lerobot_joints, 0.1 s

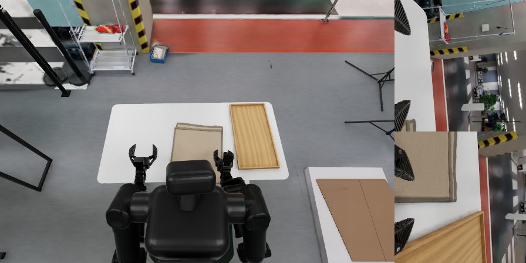R joints 27 -7 10 -127 -12 29 -18, 423 -188 66, 89 -3 -46, -5 -100 -3, 60. L joints 34 2 7 -126 -1 3 -2, 428 283 162, 99 6 -11, 5 -99 -9, 93. Camera -130 -25 1280, 49 0 -87, 1 -100 1
{"right_j1.pos": 27.1, "right_j2.pos": -7.5, "right_j3.pos": 10.2, "right_j4.pos": -126.7, "right_j5.pos": -11.7, "right_j6.pos": 29.2, "right_j7.pos": -18.4, "right_grip.pos": 64, "left_j1.pos": 34.0, "left_j2.pos": 1.6, "left_j3.pos": 6.9, "left_j4.pos": -125.5, "left_j5.pos": -0.6, "left_j6.pos": 2.7, "left_j7.pos": -1.6, "left_grip.pos": 100}

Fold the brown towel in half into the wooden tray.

{"right_j1.pos": 25.3, "right_j2.pos": -9.7, "right_j3.pos": 11.4, "right_j4.pos": -125.9, "right_j5.pos": -14.5, "right_j6.pos": 31.5, "right_j7.pos": -21.6, "right_grip.pos": 53, "left_j1.pos": 34.0, "left_j2.pos": 1.6, "left_j3.pos": 6.9, "left_j4.pos": -125.5, "left_j5.pos": -0.6, "left_j6.pos": 2.7, "left_j7.pos": -1.6, "left_grip.pos": 100}
